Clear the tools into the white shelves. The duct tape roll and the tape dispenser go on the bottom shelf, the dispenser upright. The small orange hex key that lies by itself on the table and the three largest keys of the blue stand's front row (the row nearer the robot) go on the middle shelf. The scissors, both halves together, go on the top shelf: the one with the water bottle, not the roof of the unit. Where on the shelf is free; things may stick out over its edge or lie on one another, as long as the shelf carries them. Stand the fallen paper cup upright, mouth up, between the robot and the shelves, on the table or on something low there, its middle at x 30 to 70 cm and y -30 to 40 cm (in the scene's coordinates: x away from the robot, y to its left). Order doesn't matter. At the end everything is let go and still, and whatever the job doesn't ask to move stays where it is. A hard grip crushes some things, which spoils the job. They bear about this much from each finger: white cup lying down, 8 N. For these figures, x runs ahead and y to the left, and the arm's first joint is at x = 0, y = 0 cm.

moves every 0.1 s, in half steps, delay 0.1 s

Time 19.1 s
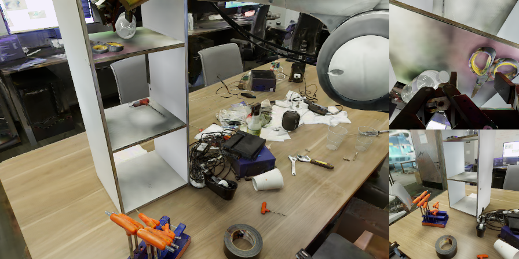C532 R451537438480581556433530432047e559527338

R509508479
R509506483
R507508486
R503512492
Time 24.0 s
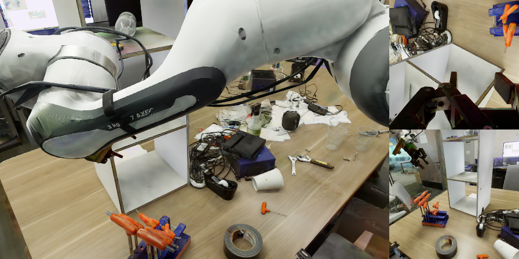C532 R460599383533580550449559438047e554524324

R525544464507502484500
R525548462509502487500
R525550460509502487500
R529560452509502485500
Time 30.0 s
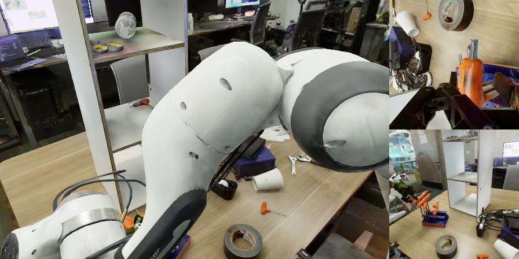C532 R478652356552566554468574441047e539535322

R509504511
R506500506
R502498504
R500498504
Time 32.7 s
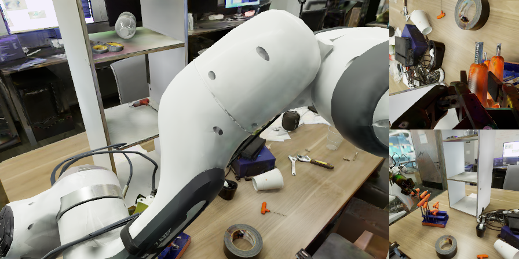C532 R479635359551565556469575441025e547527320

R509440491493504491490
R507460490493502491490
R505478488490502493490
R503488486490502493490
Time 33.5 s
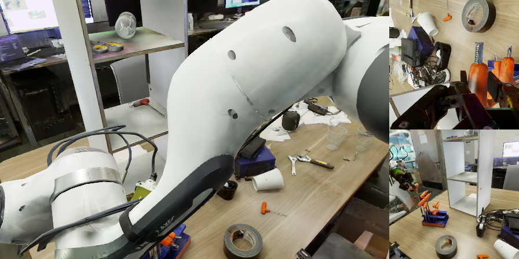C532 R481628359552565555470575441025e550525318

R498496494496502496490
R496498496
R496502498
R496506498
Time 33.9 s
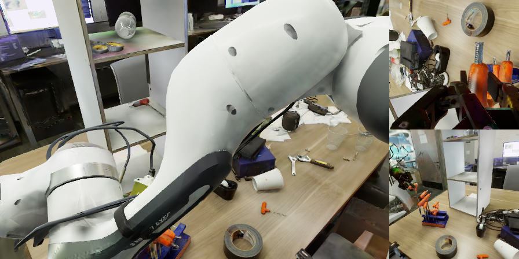C532 R481626358554565553471574439025e550525318

R498506498
R498506500
R498506500
hold
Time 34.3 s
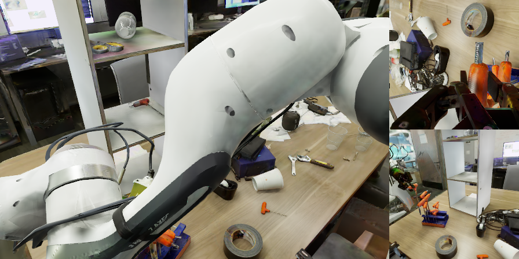C532 R481627357554565553471574439025e550525318

hold
hold
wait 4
R498488502499504508490
R494478500499510514490
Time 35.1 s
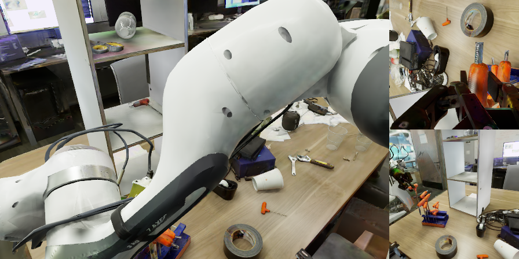C532 R480627357554565553471574439025e549526318

R492464497497516522490
R490452493494520530490
R488438493491524538490
R486430493491528545490
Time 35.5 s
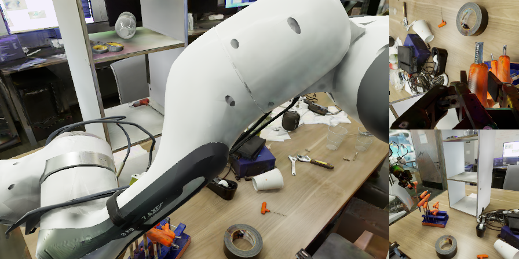C532 R479623357553570548461571441025e552524318

R486426493491530549490
R486426495491532549490
R490430501493532550490
R491436507493532550490
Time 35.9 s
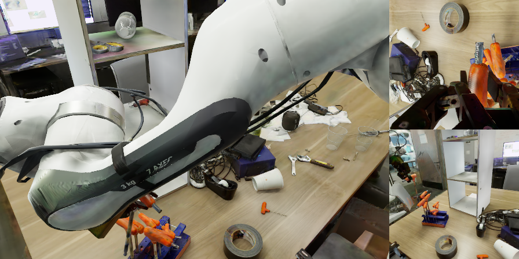C532 R476612356544582538439558446025e560520316

R498448526495534550490
R505460542497534548490
R516472565499536546490
R521482580499536542490
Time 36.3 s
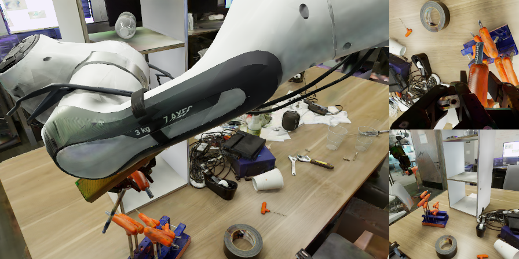C532 R473603360530591529419541457025e568516315

R522492566500528534490
R521498568500526532490
R519500569500526532490
R517500567502526530490
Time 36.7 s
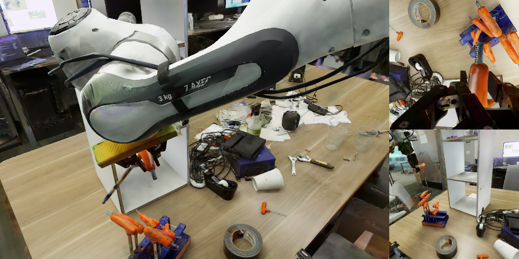C532 R476601372521595525409528470025e574515315

R521498578502528530490
R520496582502528532490
R519496577502526532490
R521496580502528532490
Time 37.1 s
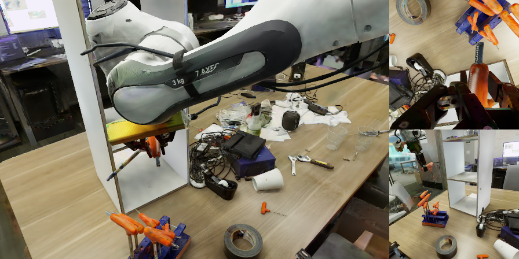C532 R478601384512597523403516483025e576514316

R520494582502528532490
R517494575502526530490
R513496579502528532490
R506498583504530534490
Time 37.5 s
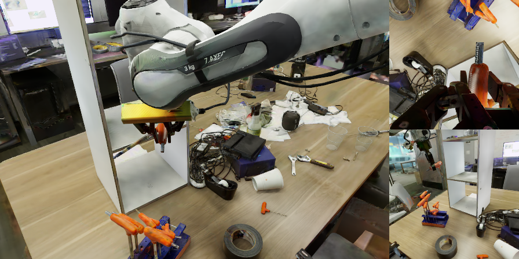C532 R480601397503598522400504497025e578514318

R501500572502526532490
R489508575502528532490
R474514580502528534490
R467518576502526530490
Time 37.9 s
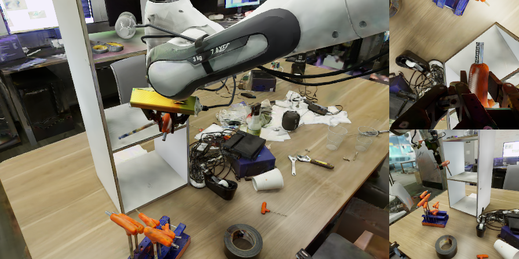C532 R481600409493597523401490511025e578514320

R455524577500526530490
R443526578500526530490
R432524582500526532490
R426526583502526532490
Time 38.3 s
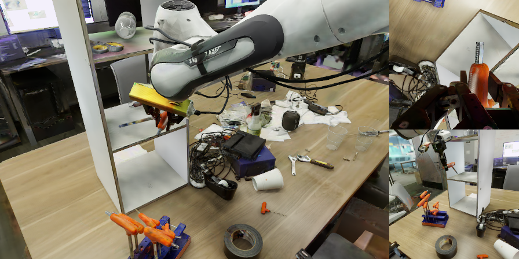C532 R476604418483596524405478523025e575516324

R422526585502526532490
R420528587500526532490
R439518568500518526490
R439518570500518526490
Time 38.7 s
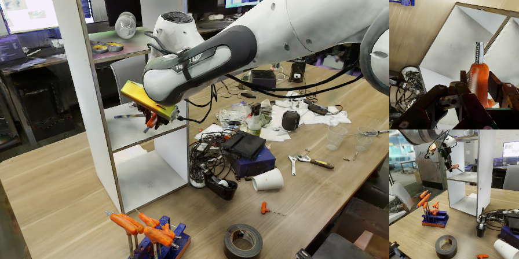C532 R467608428474593525412466534025e568520331

R437518574502522526490
R428520579502524530490
R441516566502520524490
R439520570500520526490
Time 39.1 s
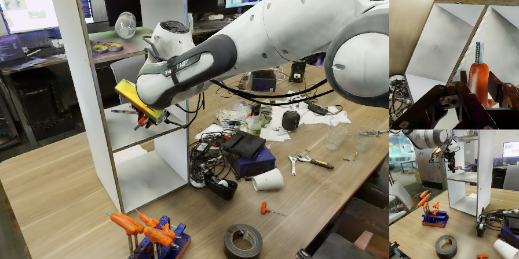C532 R459612436467590528420457542025e563524337

R437520576500522528490
R430520583502524530490
R445514570502520524490
R443520572502520526490
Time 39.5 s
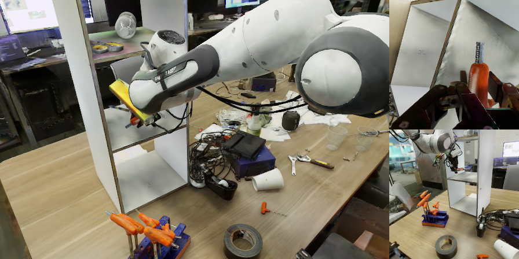C532 R451615443460587530429450550025e557530343

R439520576502522528490
R437520578502522528490
R439524576502522528490
R445524570502520526490
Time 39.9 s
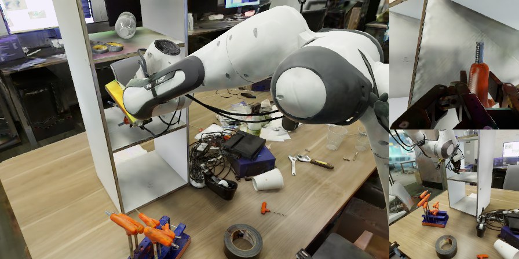C532 R442620452454582534440443556025e551538348

R452522563502518524490
R465512550503514518490
R471510542503510516490
R476508534503510514490
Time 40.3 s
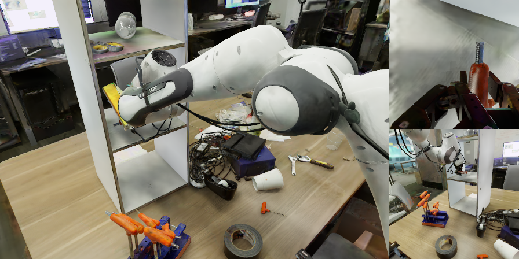C532 R437624457452580536447440560025e547545352

R480506533503508514490
R484504527503508512490
R490506523503506510490
R495508520503506510490
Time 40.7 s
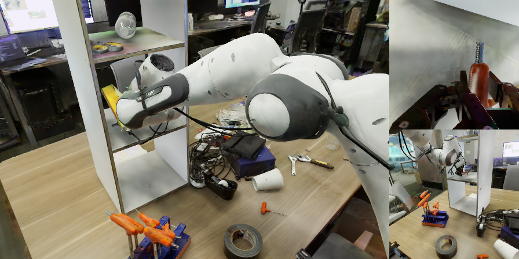C532 R435626459450578538450439561025e545548354

R497504518501506508490
R497502516501504508490
R499502514501504508490
R497498518501504508516
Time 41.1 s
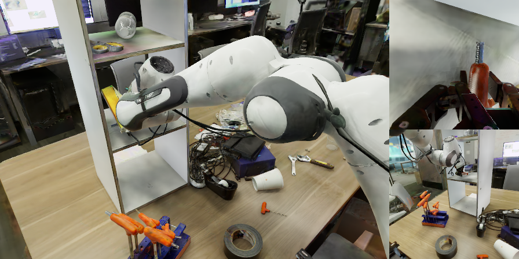C532 R434627460450578538450438561025e544549354

R495494520501504508516
R495494520502504506516
R497496518502504506510
R501502514500504506500
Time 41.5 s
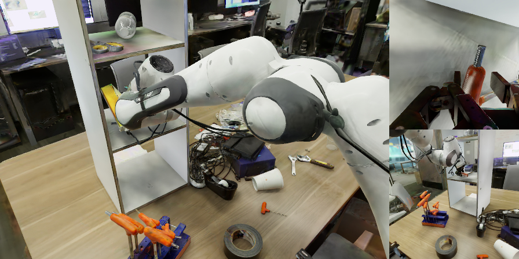C532 R434625461449577539451437560040e544550354

R503506512500504504500
R503506512
R503506512
R505506512
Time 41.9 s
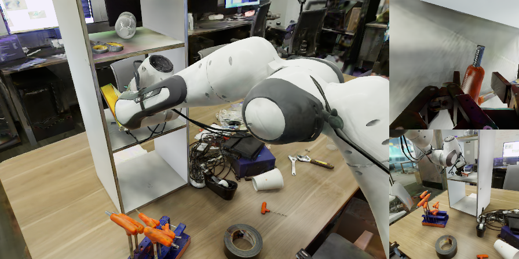C532 R433625461449577539452437561040e544550355

R505504512
R505502508
R504502504
hold
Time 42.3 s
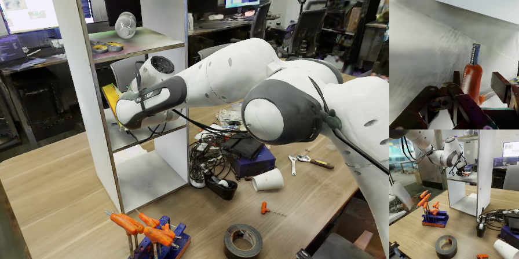C532 R434626462449576540453436561040e544551355

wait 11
R506488494
R511476491
R521464479500498498500
R530452470500496496500
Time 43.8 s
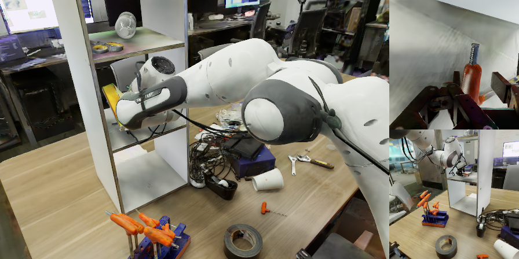C532 R434626462448576540454436561040e544550355

R547448451501490490500
R563450434503486484500
R574468417504480476500
R583486405504476472500
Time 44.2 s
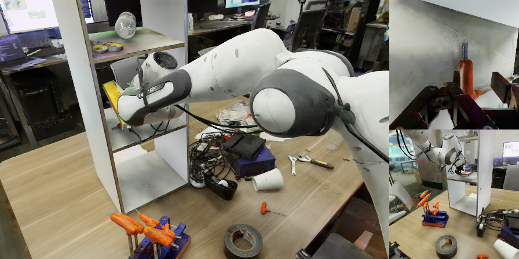C532 R437621458449577539451437560040e547545352

R580498409504478470500
R580510407504476468500
R582516407506474466500
R584518410506474466500
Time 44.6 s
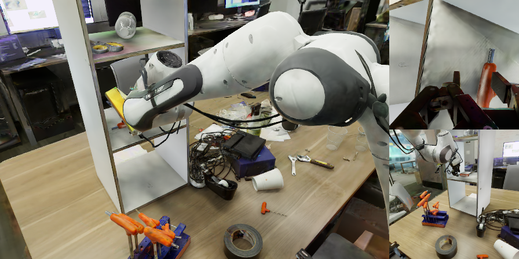C532 R444624445454582535437442552040e552535346

R586518410507472462500
R584514410507470460500
R573504427506474466500
R567500428506472464500
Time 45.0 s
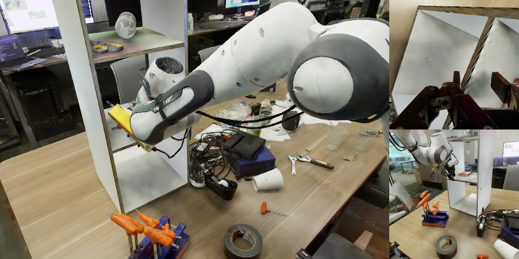C532 R451629434461587532424451542040e555530341

R565500430509468461500
R559498432509464457500
R553496433509462455500
R546492437509462455507
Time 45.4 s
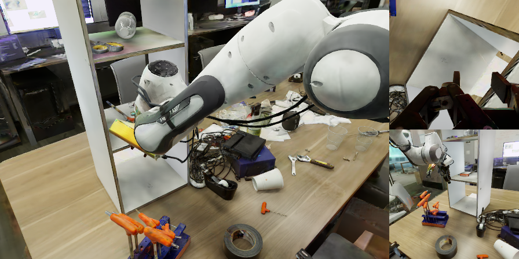C532 R456632423472592529411464529040e557527336

R544490443511462455507
R544490447511462455505
R544490449511462455500
R543488451511462455500
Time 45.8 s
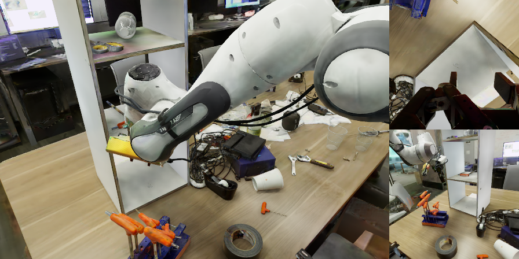C532 R459634412488595528401485508047e557525332

R541488451511462455500
R541486453511462455500
R539486455511462455500
R537486454511462455500
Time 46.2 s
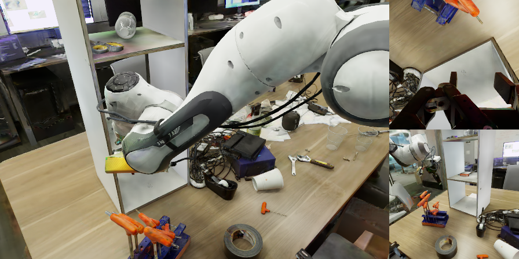C532 R462636404500595530400503491047e556524329

R535484454511462455500
R533486450511462455500
R532486446513462455500
R532492440513462455500
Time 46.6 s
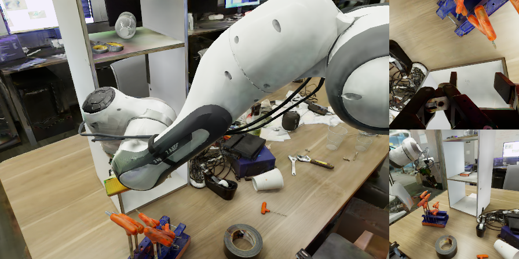C532 R465638394514593535406524474047e554524326

R532496436513462457500
R531502432513462457500
R531504430513462457500
R525498456510472467500
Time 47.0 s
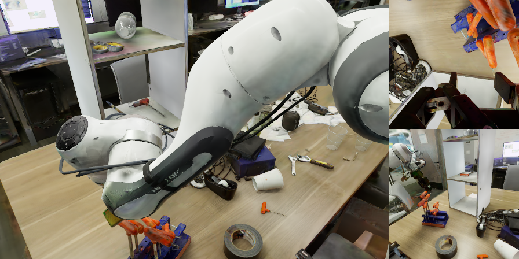C532 R468641381525587542419543459047e553524321

R521500455510472467500
R521502455512470467500
R518498469512476471500
R517500459512474471500
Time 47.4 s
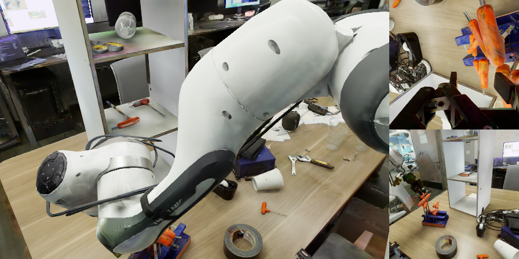C532 R471644370531582548433555450047e551525318

R515500461512474469500
R512496467512476473500
R510496471512478475500
R509494479510480477500
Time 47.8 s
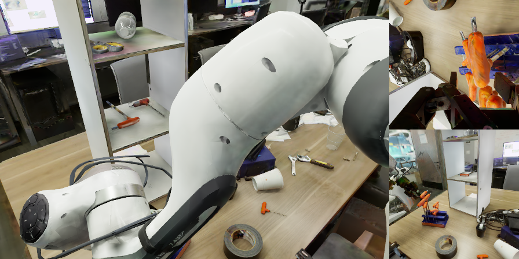C532 R473647361535576554447564445047e548526315

R507490486509482479500
R507488492509486483500
R502484504509490487500
R501482508509490489500
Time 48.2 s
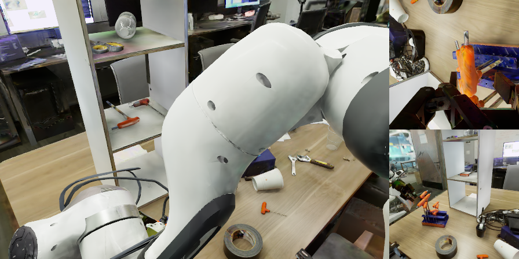C532 R474649355537572558457569442047e546527313

R499482508509490489500
R500482506509490489500
R500482502509490489500
R500484502509490489500
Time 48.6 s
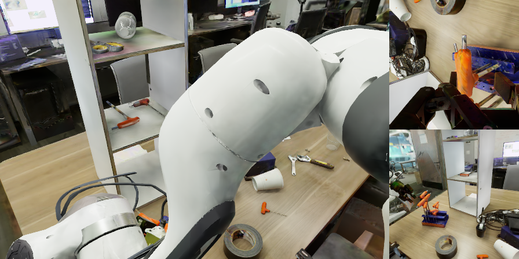C532 R475649353538571560461571441047e545528312

R498482506509492491500
R497480512509494493500
R497478518508496495500
R495478522508496497500
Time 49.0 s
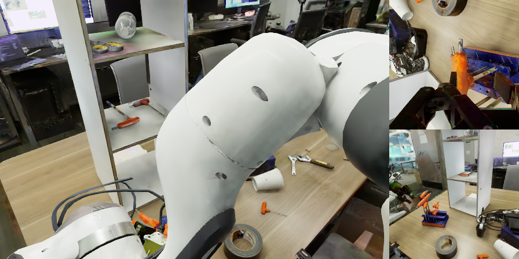C532 R475650351538569561465572440047e544528311

R495476522508496497500
R495478522508496497500
R495480518506498496500
R495484512
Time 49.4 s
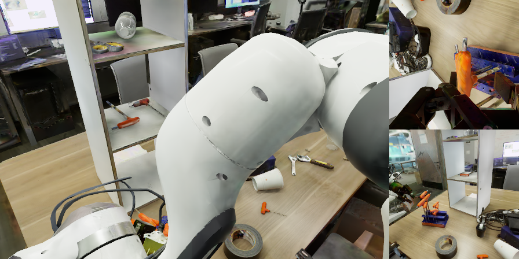C532 R475649352538567563466574442047e544528311

R495490508
R498494504
hold
hold
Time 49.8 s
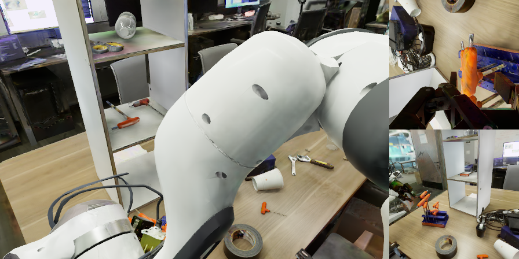C532 R475647353539566564467575442047e544528311

hold
hold
R507514511
R513524521
R520536531
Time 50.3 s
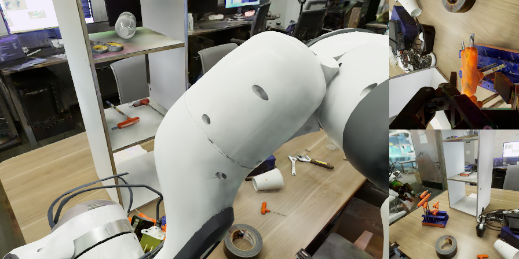C532 R475647354539566564467575443047e544529311

R522546536
R523552538
R523556540
R522552536498500506500
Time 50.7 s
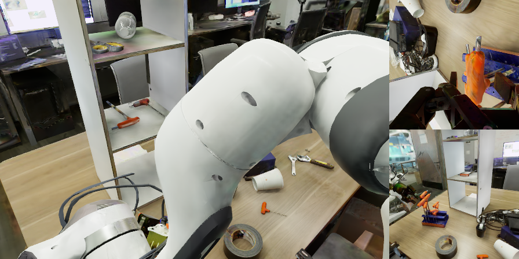C532 R478651359540564565469576443047e543530312

R518546529498502506500
R515538521497502508500
R511532513497502508500
R506524506497502508500
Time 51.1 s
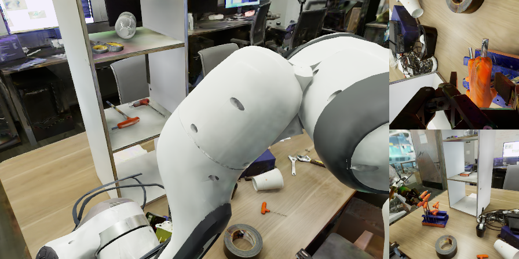C532 R481656364541564565470576443047e542531314

R504520500497502508500
R500516498499502508500
R500516498499502508500
R500516498499502508460
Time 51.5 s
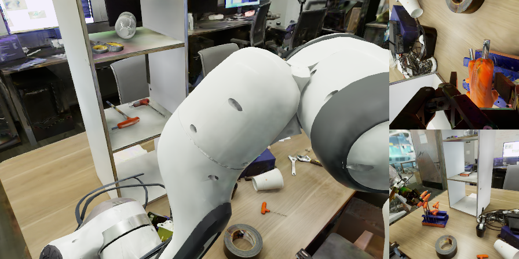C532 R481657365541564565470576443047e542531314

R500516496497502508460
R502514498497502508460
R502508498500502506464
R504504500500502504471
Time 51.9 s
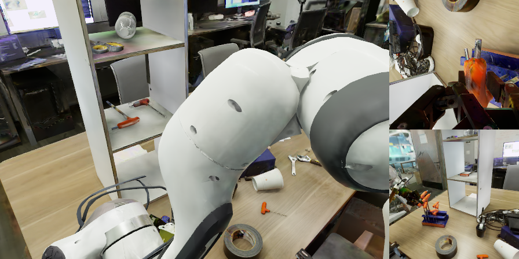C532 R481658365539566564468575443029e542531314

R504504500500500502471
R504504500498500502471
R504504500
R504504500
R504504500
R504504500
R504494500498500500490
R506484500496500498490
R506468500494500496490
R506452498494500494490
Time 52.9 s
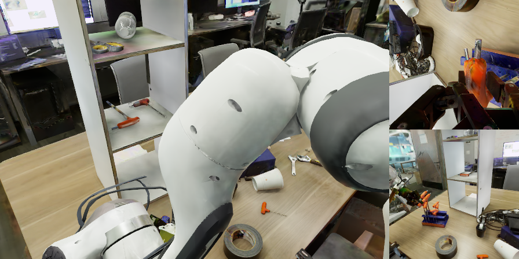C532 R481658365539566564468575443029e542531314

R508428499495500492490
R508404499495500490490
R508382497495502492490
R509370493494502494490
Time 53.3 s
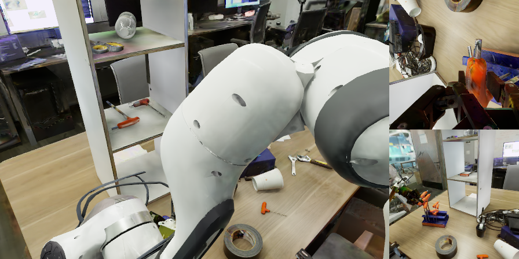C532 R481655365540565564469576442029e543529315

R509378491494502494490
R511392489494502494490
R513412487494500494490
R513428485492500493490
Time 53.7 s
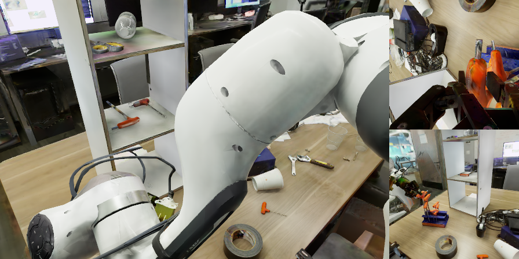C532 R480640366540565564469576443029e550525313

R513448485492500493490
R513462485492502493490
R513472485492502493490
R513478485492502493490
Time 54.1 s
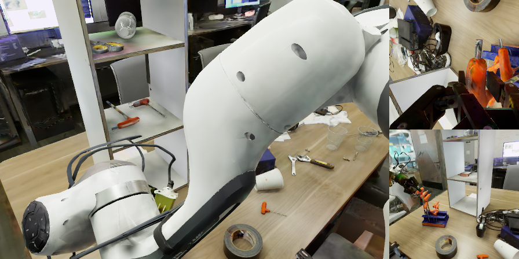C532 R480635366540565564468576443029e553523313

R513480485495502492490
R513480485495500492490
R509480487494500494490
R503484490
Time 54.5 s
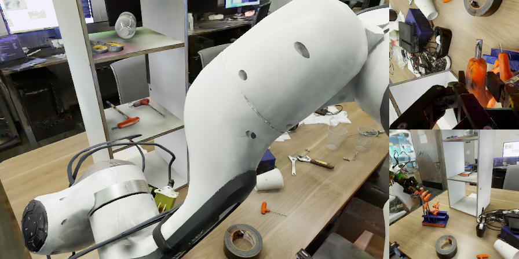C532 R482634365542565563470575441029e554522313

R500488496
R498496500
hold
R498506502
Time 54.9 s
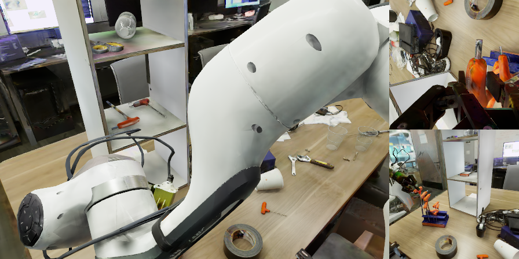C532 R482632364542566562471575440029e555522312

R498506502
R498506502
R498506500
R498506500
R498506500
R498506500
R498504502
hold
